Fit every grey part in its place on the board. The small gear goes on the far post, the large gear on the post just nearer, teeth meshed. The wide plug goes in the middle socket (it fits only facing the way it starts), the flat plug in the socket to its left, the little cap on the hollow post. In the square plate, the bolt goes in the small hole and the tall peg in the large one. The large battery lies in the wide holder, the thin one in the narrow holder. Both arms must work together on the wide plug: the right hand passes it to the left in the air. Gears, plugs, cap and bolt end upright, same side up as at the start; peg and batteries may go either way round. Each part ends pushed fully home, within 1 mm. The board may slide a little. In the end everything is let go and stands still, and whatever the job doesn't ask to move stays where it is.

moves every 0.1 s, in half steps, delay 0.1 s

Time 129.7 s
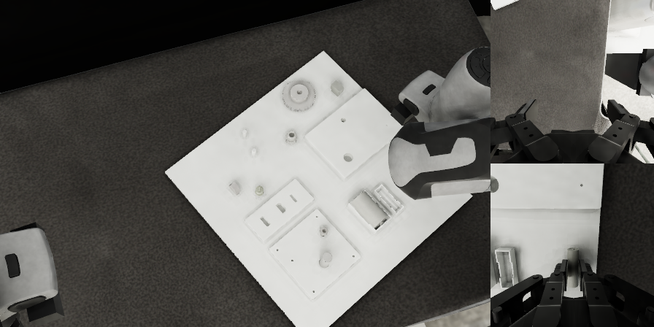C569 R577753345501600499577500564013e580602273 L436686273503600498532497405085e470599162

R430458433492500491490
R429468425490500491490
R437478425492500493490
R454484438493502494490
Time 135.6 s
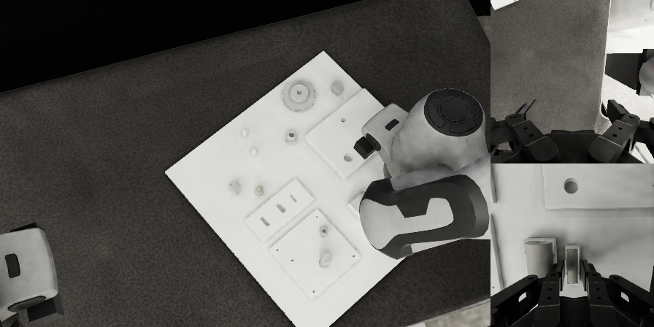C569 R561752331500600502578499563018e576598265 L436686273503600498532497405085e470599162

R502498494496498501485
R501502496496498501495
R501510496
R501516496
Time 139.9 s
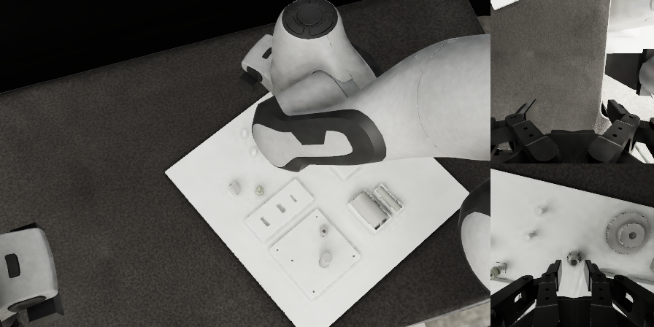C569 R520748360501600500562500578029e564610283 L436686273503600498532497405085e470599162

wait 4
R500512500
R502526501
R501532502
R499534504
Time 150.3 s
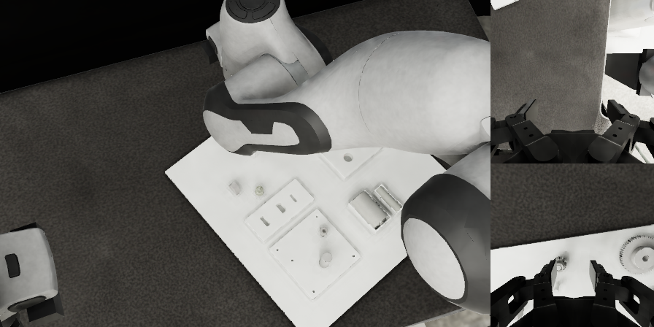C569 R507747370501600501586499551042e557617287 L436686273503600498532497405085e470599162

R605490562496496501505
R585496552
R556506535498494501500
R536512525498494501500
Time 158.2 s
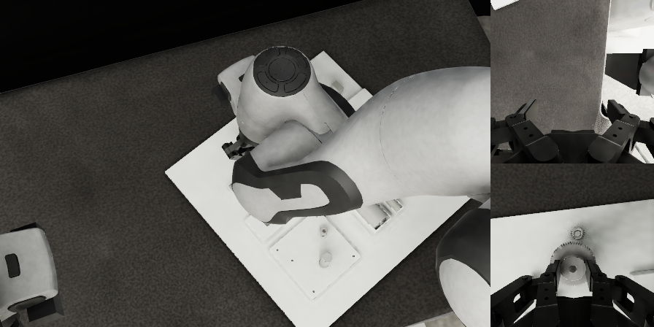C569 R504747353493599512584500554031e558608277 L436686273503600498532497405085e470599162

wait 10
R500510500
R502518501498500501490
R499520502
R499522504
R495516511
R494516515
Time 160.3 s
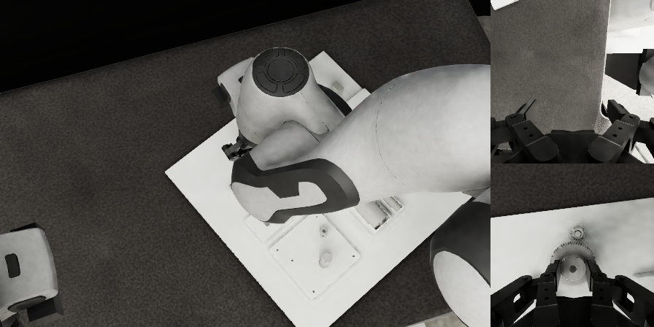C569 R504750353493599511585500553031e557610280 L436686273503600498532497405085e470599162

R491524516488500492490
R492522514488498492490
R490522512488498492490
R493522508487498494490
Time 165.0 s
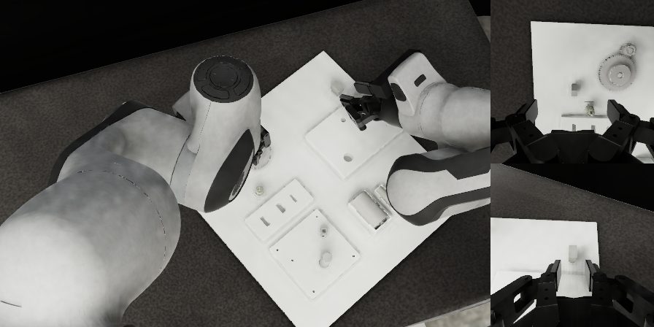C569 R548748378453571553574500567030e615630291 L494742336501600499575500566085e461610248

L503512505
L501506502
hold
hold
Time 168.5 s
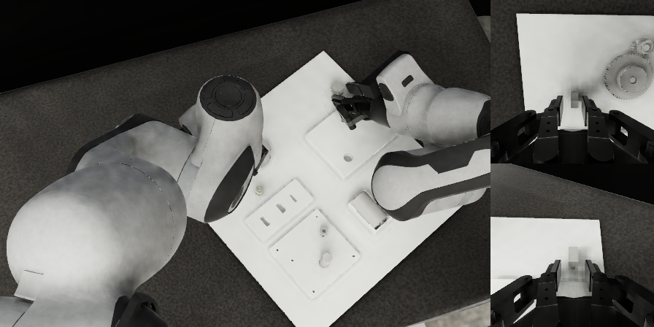C569 R545754381453571553575500566030e612634296 L495753336500600500577500564025e461615254

hold
hold
hold
hold
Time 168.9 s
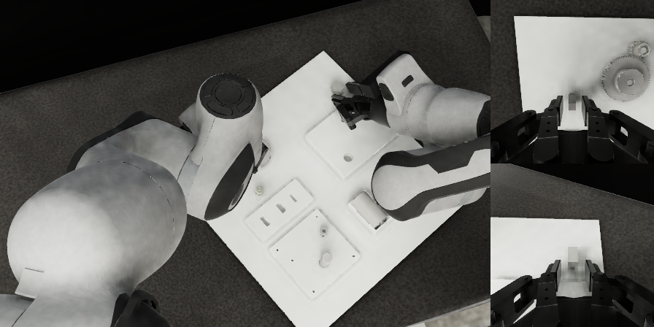C569 R545754381453571553575500566030e612634296 L495753337500600500577500564025e461615254

hold
R501498498500498500470 L499500498499500502476
R501498498500498500470 L499500498499500502476
R501498498500498500473 L501500498500500500479
R501498498500500500483 L501498498500500500488
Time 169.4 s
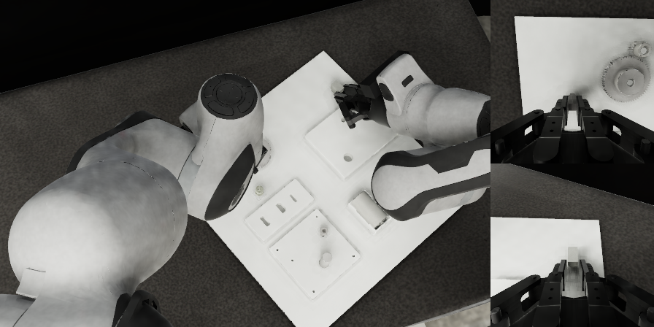C569 R545754381453571553575500566012e612634296 L495753337500600500577500564009e461615254

R501498498500500500488 L499498498500500500491
R501498498500500500488 L499498498500500500491
R501498498500500500488 L499498498500500500491
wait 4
R501476498 L499482498
R501454498 L499466498
R501438498 L511440484499500496491
R500430494 L522420469499500489491
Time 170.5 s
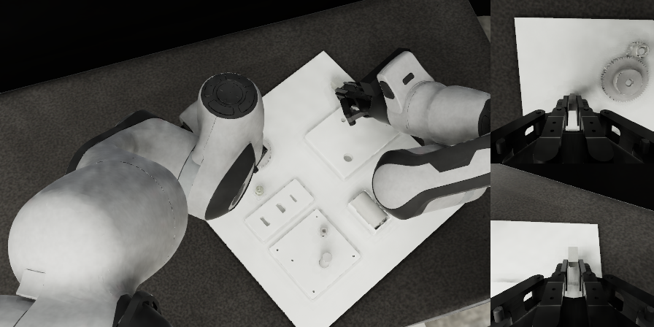C569 R545750383453569555575499566012e612632295 L495751337500600501577499564009e461613252

R502440486 L544426438498502479491
R503452484492500498490 L558442411498504472491
R501472482492500498490 L551476405498506472491
R501488482492500500490 L543504413499506475491
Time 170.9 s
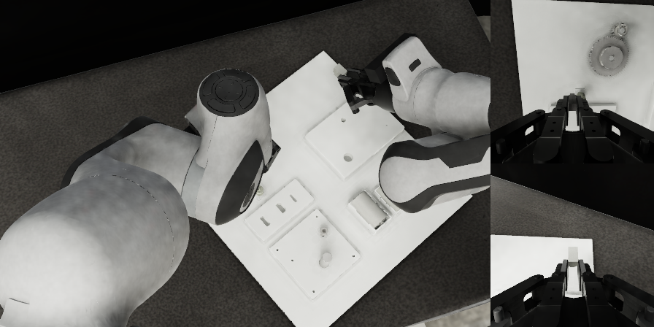C569 R545741383453569555575498566012e613627291 L504743330511599500576492565009e461609247

R499498483494500500490 L525522437501504482491
R498502485494500500490 L515530456502502486491
R498502487494500500490 L507526477503502488491
R499500489494500500490 L508522488503502490491
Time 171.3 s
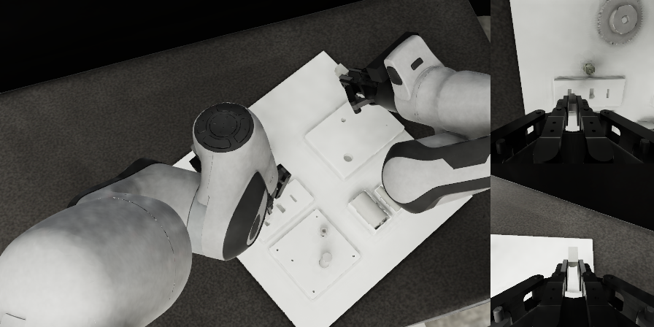C569 R545741382453570554574498567012e613626290 L507747322516599500576488564009e460607245

R498500491 L507520496502502492491
R502498494 L508518500502502492491
L506512502502502492491
L506508502502502494491
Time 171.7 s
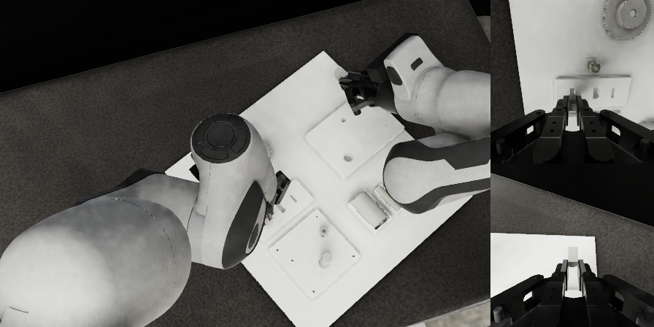C569 R545741381453571553575500567012e613625289 L507749321517599500576487564009e460608246

L504504501502502494491
L503502503502502494491
L503502503502502494491
L504502501
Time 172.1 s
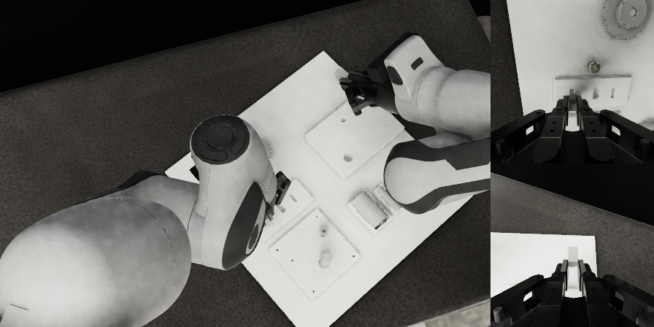C569 R545741381453571552575500567012e613625289 L507749321518598500576486563009e460608247

L502502499
L504502499
L503500497
L502500499
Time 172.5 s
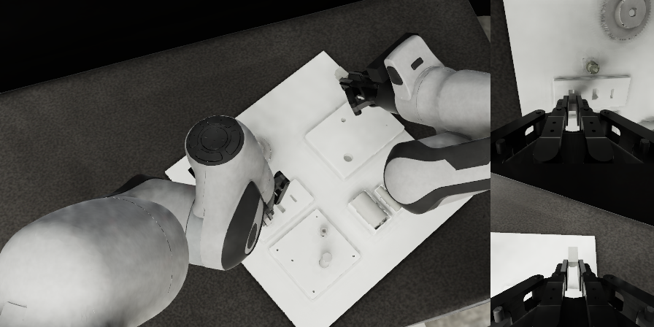C569 R545741381453571552575500567012e613625289 L507750322520598500576485563009e459609247

hold
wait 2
L500508500
L498518501
L498522501
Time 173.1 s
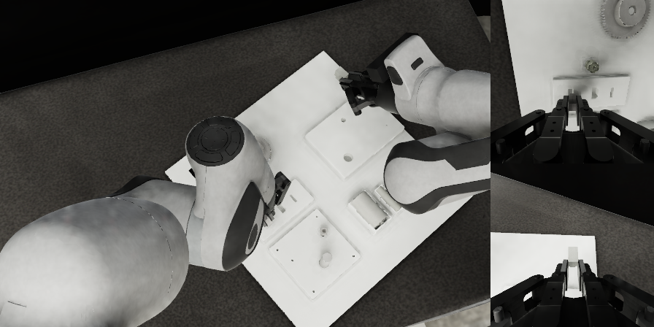C569 R545741381453571552575500567012e613625289 L508750321520598500576484563009e459609247

L498524501
L495520503
L495518503
L491520502
L487520500
L483520501
L479522500
L477522501
L472524502
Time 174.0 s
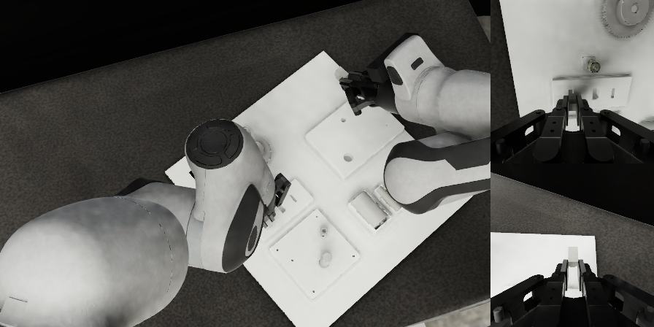C569 R545741381453571552575500567012e613625289 L508751321521598501576484563009e459610248

L472524504501500504491
L472524504500500506491
L480522503498500514491
L483518501498502520491
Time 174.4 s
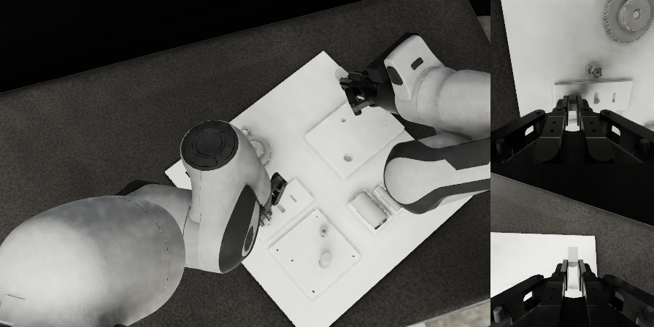C569 R545741381453571552575500567012e613625289 L507752322520598502576483563009e460610248

L487518500498500527491
L492516500497500530491
L496516501495500530491
L498516499495500530491
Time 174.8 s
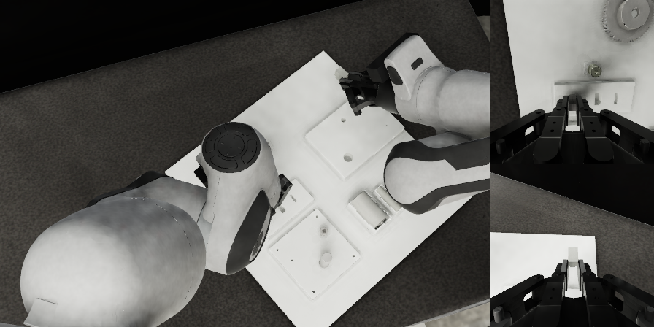C569 R545741381453571552575500567012e613625289 L507752322511599502577490562009e465609248

L501518498494498527491
L504520499495498524491
L502518499496498520491
L502516499495498515491
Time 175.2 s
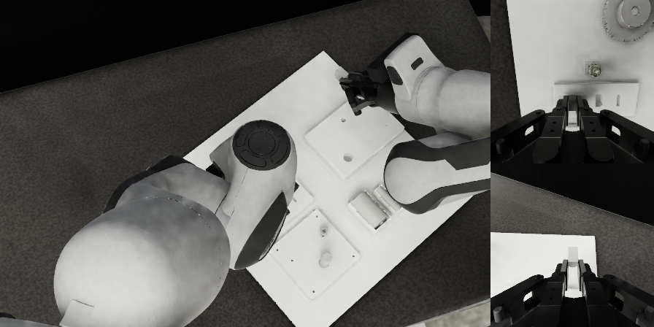C569 R545741381453571552575500567012e613625289 L508753322502600502578497562009e469610247

L501514498497498512491
L501514498497498510491
L501514498497498510491
L501514498497498510491
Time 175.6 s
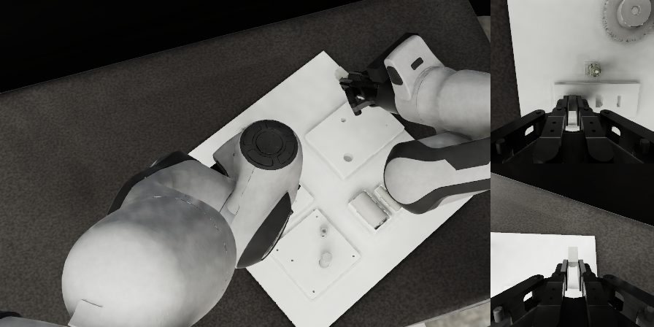C569 R545741381453571552575500567012e613625289 L508753322501600502578498562009e470610247

L501514498496498507491
L501514498496498505491
L501514498496498505491
L501514498496498505491
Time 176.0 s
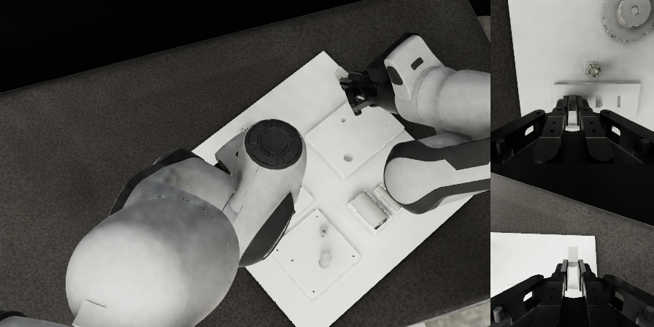C569 R545741381453571552575500567012e613625289 L508753322500600502578499562009e470610247

L501508498499500502526
L501502498500500500526
L500500500500500500525
L499494502500500500516
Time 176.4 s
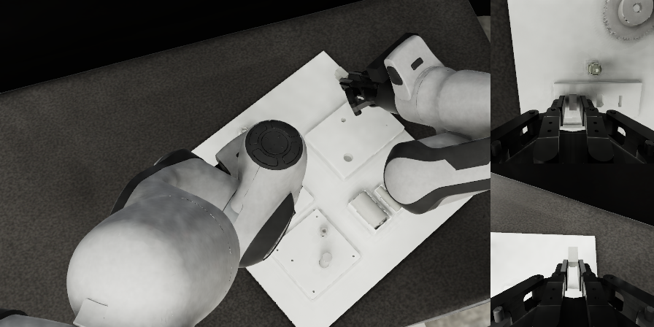C569 R545741381453571552575500567012e613625289 L508754321500600501578500562029e470610248

L497470503502500501507
L496452505
L498418514
L496388520500498500500
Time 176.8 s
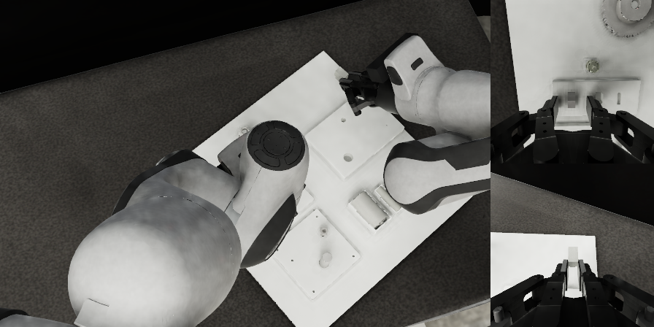C569 R545741381453571552575500567012e613625289 L509752322500600501578499562036e470609246

R488498492 L501372559495498496500
R477498481500502500490 L508370594493500496500
R452496459 L516394634490500493494
R433496436500506500490 L526422660486500492494
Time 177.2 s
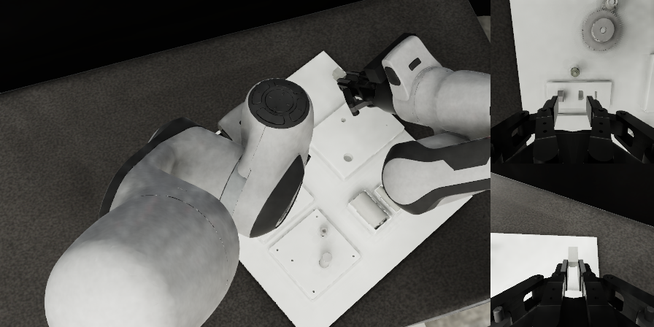C569 R542741380452570552574500567012e610625290 L510735332501600500578499563033e469608245

R423492416499508498490 L533458664484500489494
R421488408497508495490 L536488661484500489500
R438480415498508493490 L532510639484500489500
R457478427500508492490 L527516619486500490500
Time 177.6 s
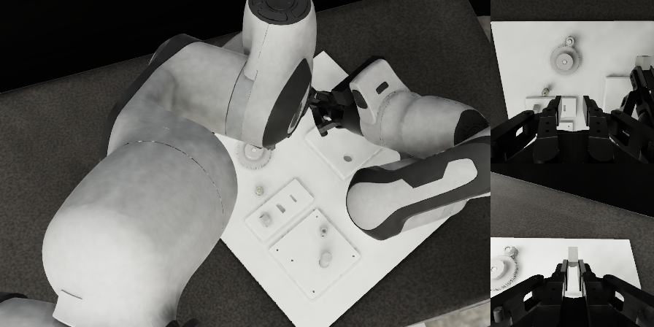C569 R527742369451570552575503566012e600623293 L514728353505600494578500563027e470616254

R480478442500508492490 L525516593490500493500
R491482453500508492490 L521510575492500493500
R499484462502506492490 L519508549495500496500
R502488465502504494490 L515506534
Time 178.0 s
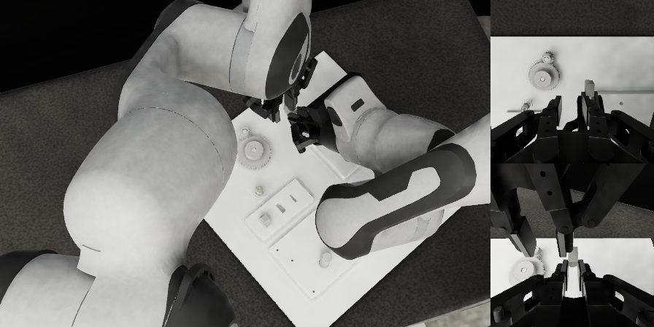C569 R521741363453571552576503564012e594620292 L516732364508599490578500563027e471628263

R508488473504504495490 L509502519
R515490477504504495490 L503494511
R518492482506504495490 L500490508
R517492484506504495490 L496486507
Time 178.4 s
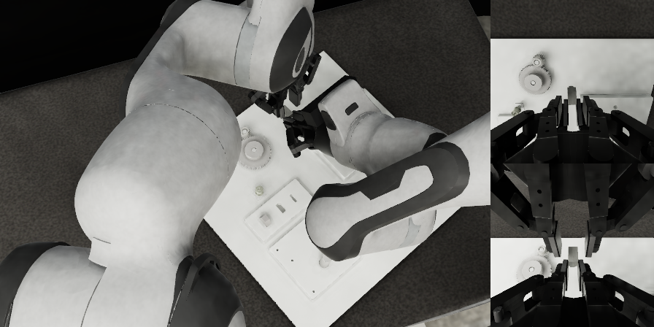C569 R520741362453572552576503565012e593619292 L518734365509599490578499563027e472631266

R515492484506504495490 L496486505
R513492485505504497490 L496486505
R508492488 L496490505
R504494493 L499494504
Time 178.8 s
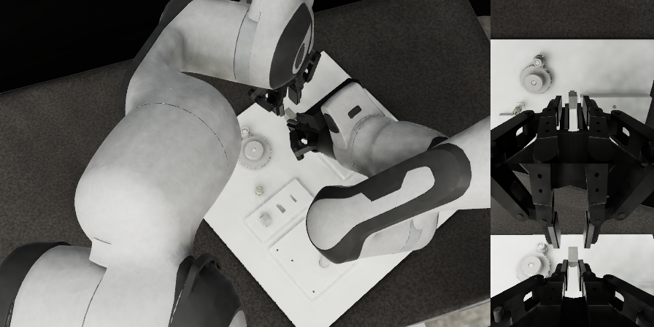C569 R522740360455572552577502564012e594618291 L517733366509599489578500563027e472631266

R501496498
R500500500
hold
R498504501
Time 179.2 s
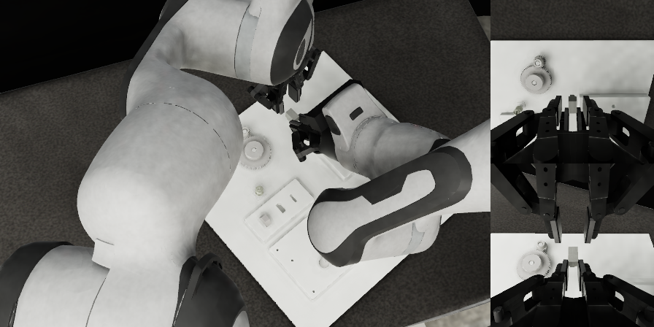C569 R522739360456573553577501564012e593617290 L517732366509599489578500563027e472632266

R498504501
R498504501
R498504501
R498504501
R498504501
R498504501
R498504501
R498504501
R498504501
R498504501
R498504501
R498504501
R497502503
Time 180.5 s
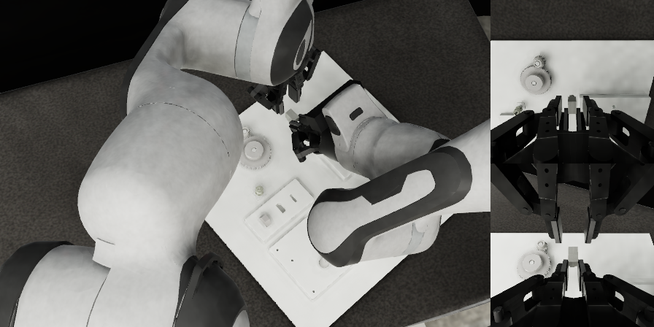C569 R522739360456573552577501564012e593617290 L517733366509599489578500563027e472632266

R497502503
hold
hold
hold
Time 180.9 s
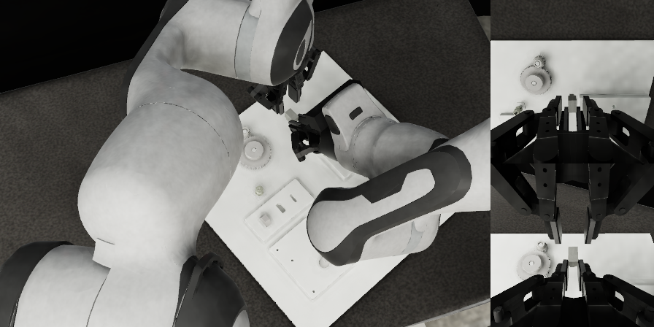C569 R522740360455573552577501564012e593617290 L517733366509599489578500563027e472632266

R500500500500500500490
L501516496496498499500
L504532493494498498500
L504540493494498498500
L504542495494498498500
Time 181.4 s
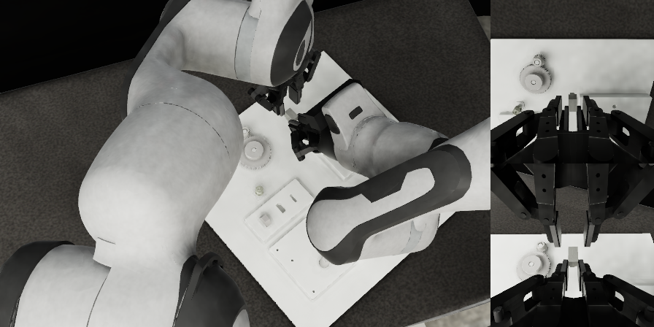C569 R522740360455572553577502563012e593617290 L518735365509599488577501563027e472633266

L502532499
L501518502
L502508507
L502506507
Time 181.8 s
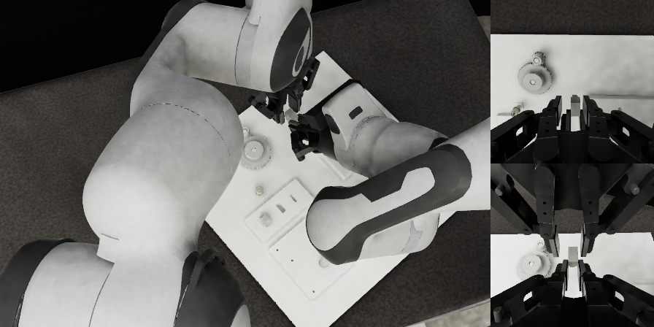C569 R522740360455573552577502563012e594617290 L518738364509599486577502563027e472634267

L502506507
L502506507
L502506507
L501506504
L501504504
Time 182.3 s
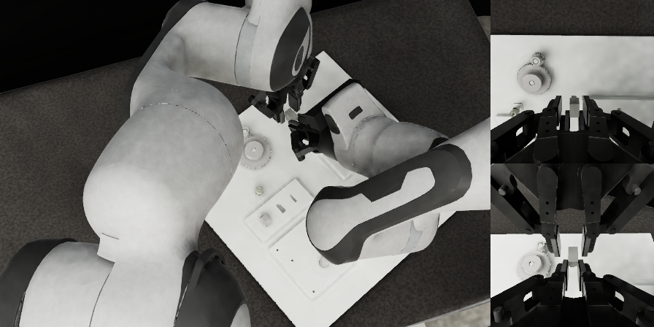C569 R522740360455573552577502564012e594617290 L518738365510599486577502564027e472635267

hold
hold
hold
hold
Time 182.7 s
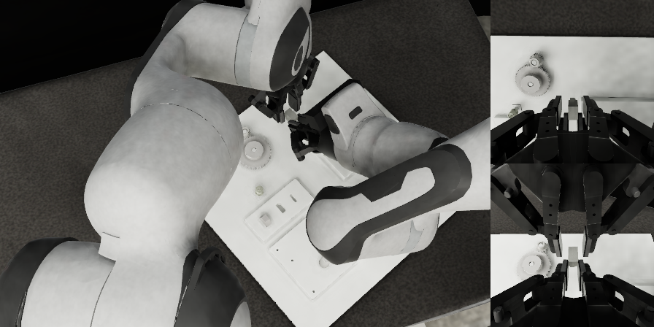C569 R522740360455573552577502564012e594617290 L518739365510598486577501564027e473635268

hold
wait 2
L501500498500500500473
L501500498500500500473
L501500498500500500476
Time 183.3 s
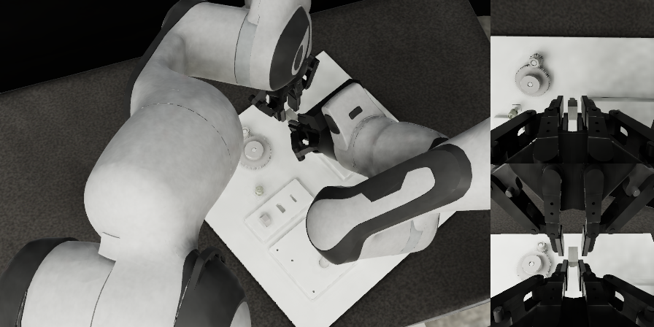C569 R522740360455573552577502564012e594617290 L518739365510599486577501564014e473635268

L501500498500500500486
L501500498500500500488
L501500498500500500488
L501500498500500500488
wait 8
R500498500500500500515
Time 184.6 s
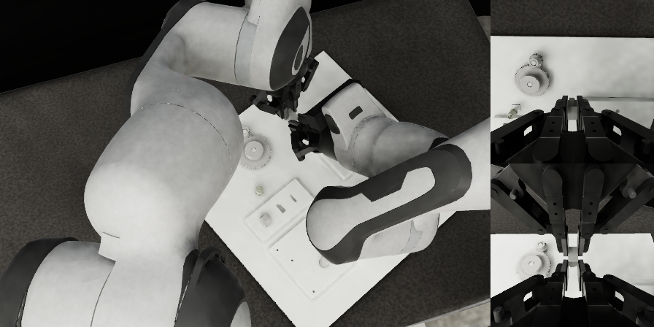C569 R522740360455573552577502564012e594617290 L518739365510599486577501564012e473635268

R500498500500500500515
R500498500500500500515
R500500500500500500507
R498500499 L496500499
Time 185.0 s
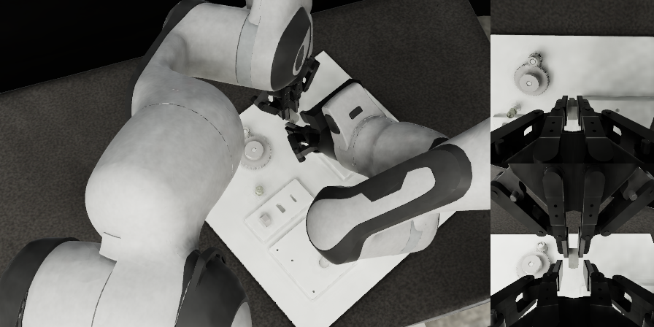C569 R522740360455572552577502564027e594617290 L518739365510598486577501564012e473635268

R498500499 L496500501
L496500501
L496498501
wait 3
R507486490
R514470481
R542448479
R569430479
